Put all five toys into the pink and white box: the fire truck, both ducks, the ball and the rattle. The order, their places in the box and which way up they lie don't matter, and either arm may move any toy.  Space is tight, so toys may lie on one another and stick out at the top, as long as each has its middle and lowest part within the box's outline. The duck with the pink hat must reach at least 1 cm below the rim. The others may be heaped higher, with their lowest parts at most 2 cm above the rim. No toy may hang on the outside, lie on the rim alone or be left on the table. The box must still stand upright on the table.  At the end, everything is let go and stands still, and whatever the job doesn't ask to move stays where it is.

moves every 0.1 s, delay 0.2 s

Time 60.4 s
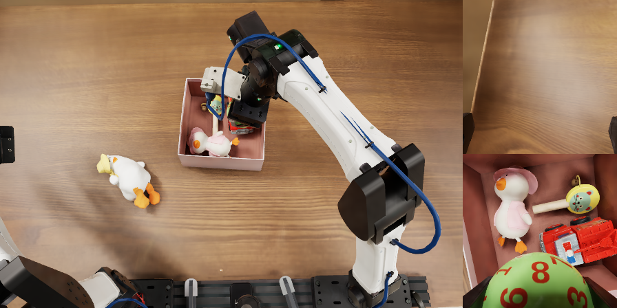C572 R502687332470595505519501598057 L377677314457577547590540517094

R475532509498491506500
R477536511499492506500
R478539510499492505500
R484547505497494502500
R487549503497496501500
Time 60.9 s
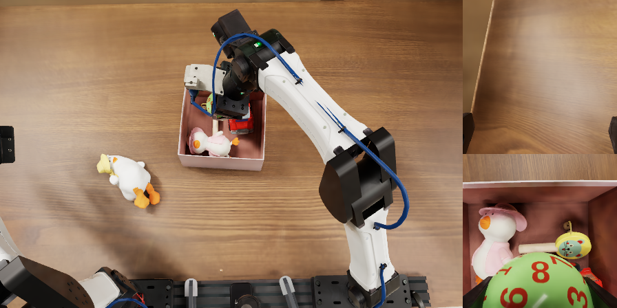C572 R492695339461592504507499600057 L377677314457577547590540517094

R494547499496498500500
R499549494493499498500
R502542492493500497519
R502533493494500497519
R503526493494500498512
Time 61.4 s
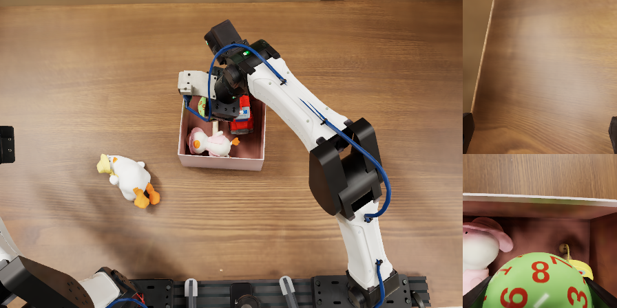C572 R487704342457590504503497600060 L377677314457577547590540517094

R502525493495500498500
R503524494495500498500
R503524494495500498500
R504508494495501498500
R505491496497502498500
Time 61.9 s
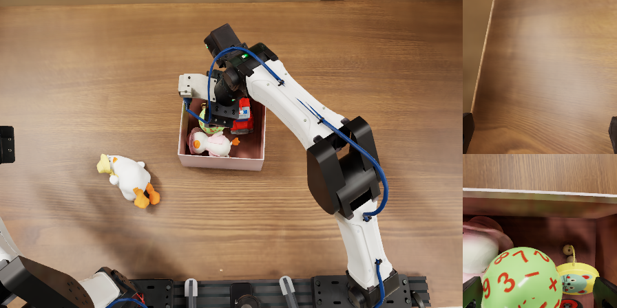C572 R487707341458591503502498600075 L377677314457577547590540517094

R509466496500507499500
R511445501504512501500
R514433504507515502519
R517427505509516503519
R514445505507512503509
